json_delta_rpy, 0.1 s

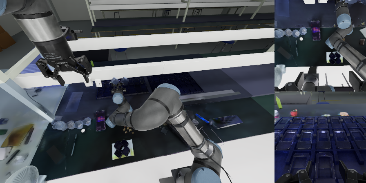R 781 67 53, 85 0 -53, 0 -100 0, 57. L 377 190 518, -1 0 -100, -1 -100 0, 88. Camera 54 0 786, 67 -11 -74, -16 -99 0

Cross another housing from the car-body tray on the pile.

{}
